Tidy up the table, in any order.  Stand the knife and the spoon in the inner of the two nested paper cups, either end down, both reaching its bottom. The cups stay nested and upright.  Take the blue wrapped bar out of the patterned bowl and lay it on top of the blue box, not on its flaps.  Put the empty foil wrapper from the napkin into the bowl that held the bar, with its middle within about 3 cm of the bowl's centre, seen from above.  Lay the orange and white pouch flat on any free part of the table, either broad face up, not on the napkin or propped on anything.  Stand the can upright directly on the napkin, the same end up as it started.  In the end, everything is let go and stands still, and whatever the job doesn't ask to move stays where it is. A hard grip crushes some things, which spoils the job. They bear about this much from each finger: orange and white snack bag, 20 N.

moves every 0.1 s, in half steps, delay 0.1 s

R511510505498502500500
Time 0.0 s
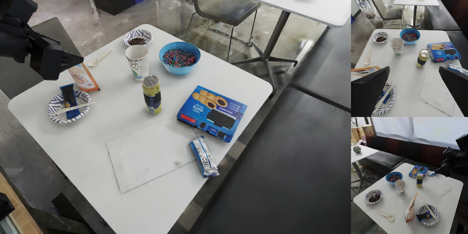C554 R444564342549563561578499438087

R521518508498504502500
R544542517494508505500
R563558525493510507500
R584578531491512509500
R594586536491512511500
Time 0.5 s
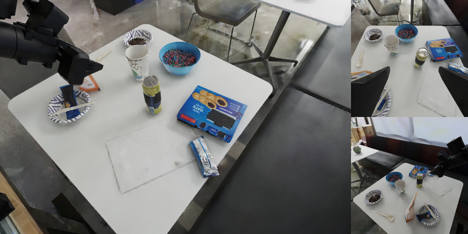C554 R458578348549569553574500433086

R590582537491512511500
R582574533491510509500
R565558527493508507500
R555546522495506507500
R536530514496504504500
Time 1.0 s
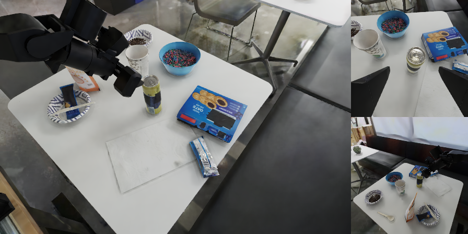C554 R474594354547576545569500428086

R523520508
R510508503
R504502502
hold
hold
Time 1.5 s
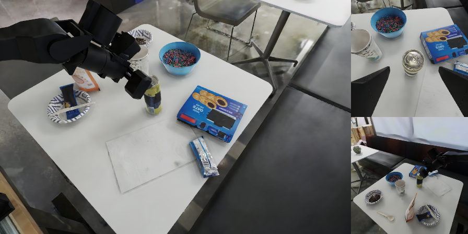C554 R477596355547576544568501427086

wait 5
R504510504
R509520509
R518544516500502500494
R525560523500500500494
R524562522500500500495
R522556520
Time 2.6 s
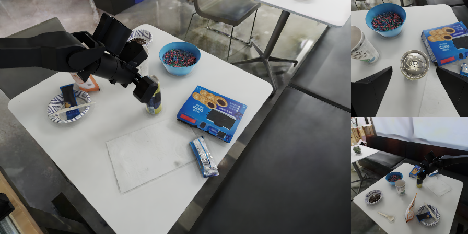C554 R482608360547576545568501427077

R515538512
R511524507
R504510504500500500468
R502504502500500500468
R500500500500500500482
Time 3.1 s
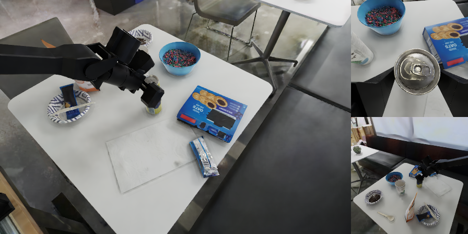C554 R483613362547576545568501427053

R500500500500500500493
R500500498500502500492
R500500500500500500492
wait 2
R496486496
R491474493
R486450479
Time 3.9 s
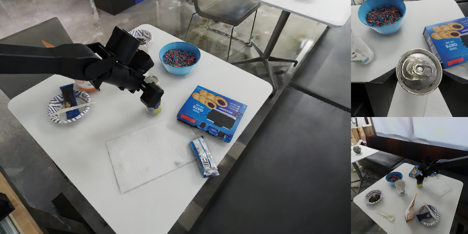C554 R482612361546577544568501427053

R481432472500502498490
R477452440502508498490
R475478416502512500490
R473502384500518500490
R470504368500522500490
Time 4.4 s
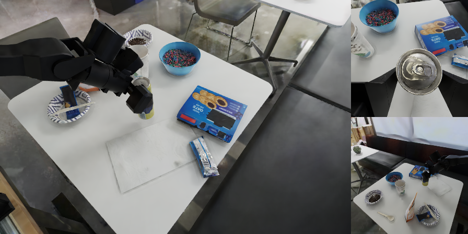C554 R477603343549577540562501422053

R468502373500522498490
R471502382500522498490
R478500404500520500490
R481500422502518500490
R489498451502512498490
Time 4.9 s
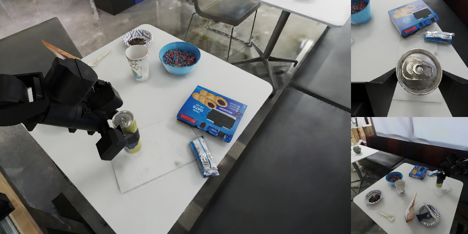C554 R470604314556577529545500411053

R493498471500506498490
R497496488
R500496496
R502496502
R502494502
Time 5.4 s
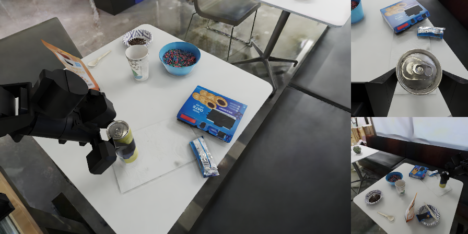C554 R469604312557577528544500410053

R502494502
R500496502
R500494502
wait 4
R502510502
R506520501
R508532503
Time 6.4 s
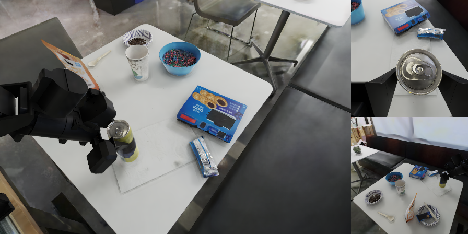C554 R470605312558577528544500410053

R511538505
R507532505
R506522501
R502512500500500500527
R500506502500500500527
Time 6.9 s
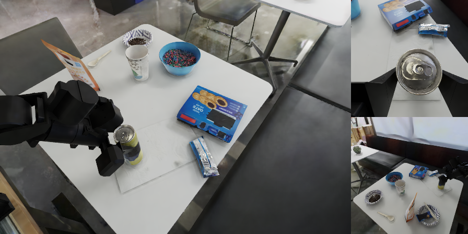C554 R471611313558576529544500410070

R500500502500500500519
R498504500
hold
R498504498
R500504498
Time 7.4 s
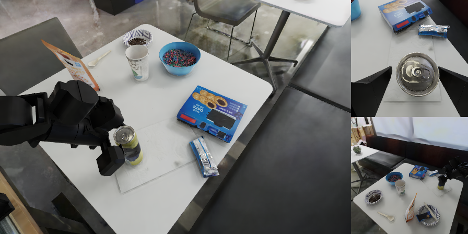C554 R471611313558576529544500410079

hold
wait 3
R492488497
R485474494
R468446487502500500500
R454422483
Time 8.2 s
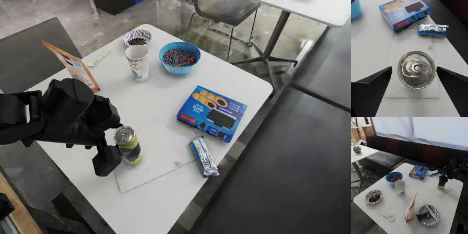C554 R467604311558576529544501410079

R435414493509506507500
R424414508516512514500
R414424525521516524496
R411432536525516527500
R411442548523516530500
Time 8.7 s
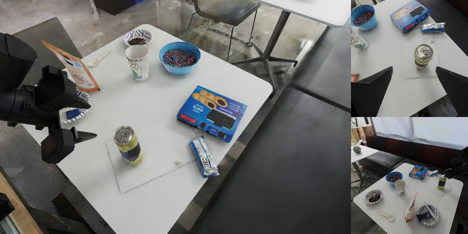C554 R447585316548581534532520407073

R413448554521514530500
R417460565520512532494
R419472573516512533494
R425486587511512531500
R432496594509512531500
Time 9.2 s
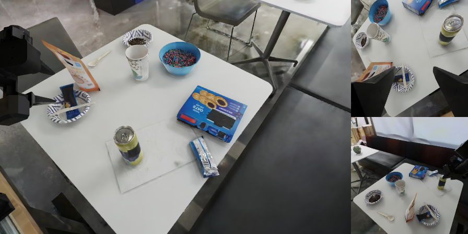C554 R427577335530586540513538409069

R440502599509516529494
R444508601507520529500
R449512604505526528500
R457516605501532528500
R465518600501532524495
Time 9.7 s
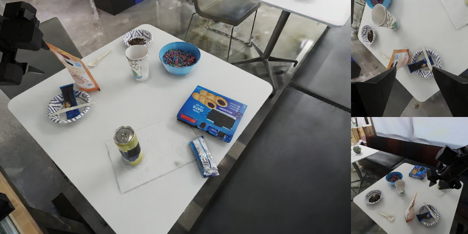C554 R415580358518590538487541410063

R468516594500532522495
R476514575500528516500
R478510561499522512500
R486506538501516508500
R493504525501510506500
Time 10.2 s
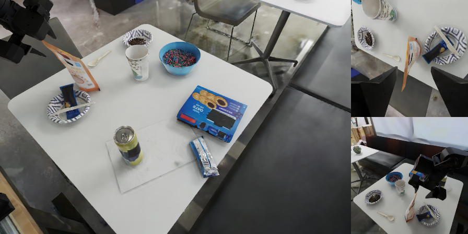C554 R408584375515593534462537415058

R497500510
R498498504
hold
hold
R502508504500500500495
R505518508500500500495
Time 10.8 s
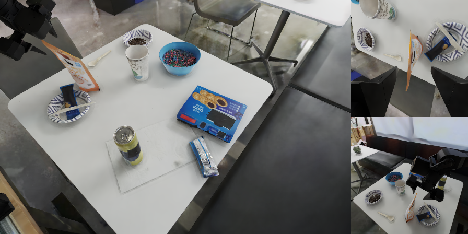C554 R408585377514593534460536416052

R508542515500498498495
R511560523500498498495
R513570525500498500495
R513566527500500500495
R511560523500500500495
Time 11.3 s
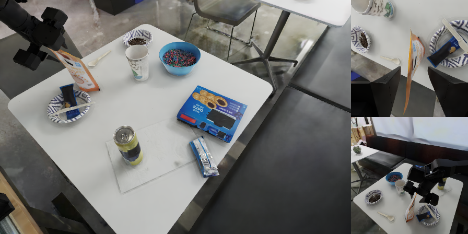C554 R411599381515593533461537415037

R508550521500500500495
R505532513500500500495
R503520508500500500496
R500508504500500500495
R500504502500500500495
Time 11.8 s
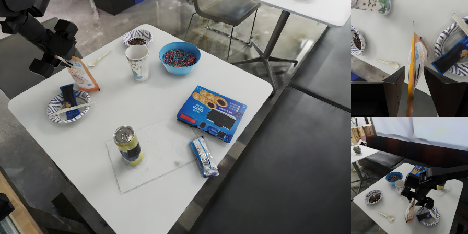C554 R412607384515593533461536415025

R502502500500500500495
R500500500500500500495
R500500498500500500495
R500498500500500500495
R500502500500500500495
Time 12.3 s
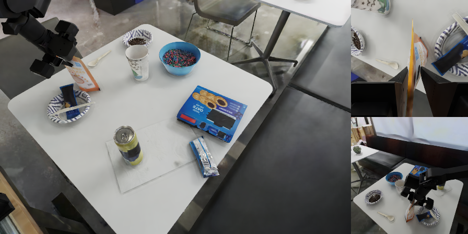C554 R412607384515593533461536415018

hold
hold
hold
hold
R499486494
R497472490
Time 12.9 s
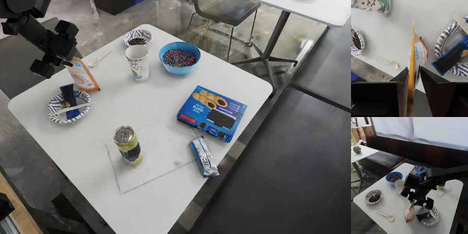C554 R412606384515593533461536415017

R517462472504506498500
R536458460508512495500
R564454439511522493500
R584448425517528488500
R611460432519536486500
